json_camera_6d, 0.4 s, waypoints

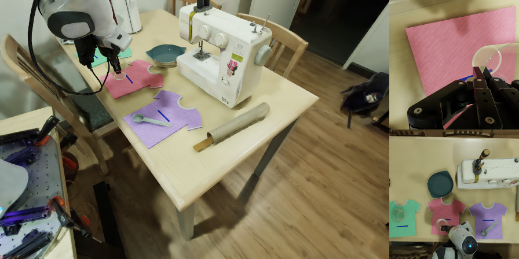R -328 -252 802, -14 37 92, -41 -87 28, 4. Camera 552, 1 -62 -78
{"arm": {"position": [-0.328, -0.252, 0.802], "rotation": [-0.902, 0.336, -0.271, -0.408, -0.868, 0.283], "gripper": 0.004}}

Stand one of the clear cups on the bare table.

{"arm": {"position": [-0.300, -0.390, 0.889], "rotation": [-0.910, 0.314, -0.271, -0.393, -0.862, 0.320], "gripper": 0.000}}
